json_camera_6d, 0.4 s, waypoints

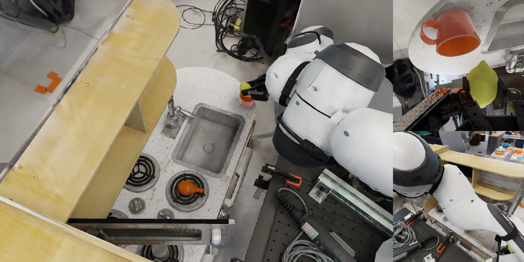R 168 -138 1175, -79 12 60, -37 68 -63, 36. Camera 1044, 0 -50 -87
{"arm": {"position": [0.168, -0.138, 1.175], "rotation": [0.480, 0.726, 0.492, -0.373, 0.677, -0.635], "gripper": 0.036}}

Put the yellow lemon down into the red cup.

{"arm": {"position": [0.177, -0.151, 1.178], "rotation": [0.489, 0.523, 0.698, -0.169, 0.842, -0.513], "gripper": 0.000}}
